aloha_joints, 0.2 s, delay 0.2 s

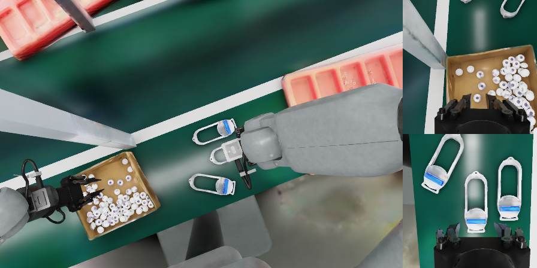R joints 75 65 -145 131 76 -21 -9, 278 -230 90, -1 -1 -100, 100 0 -1, 68. L joints -61 -27 122 -118 -42 23 35, 322 213 102, 0 -34 -94, -100 0 0, 29. Camera 280 -111 871, 10 -2 -99, -35 -94 -2
[-1.071, -0.474, 2.137, -2.063, -0.735, 0.404, 0.618, 0.32, 1.306, 1.132, -2.536, 2.283, 1.320, -0.359, -0.164, 0.76]

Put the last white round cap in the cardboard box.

[-1.087, -0.470, 2.136, -2.069, -0.735, 0.407, 0.625, 0.33, 1.306, 1.133, -2.537, 2.283, 1.321, -0.358, -0.164, 0.76]
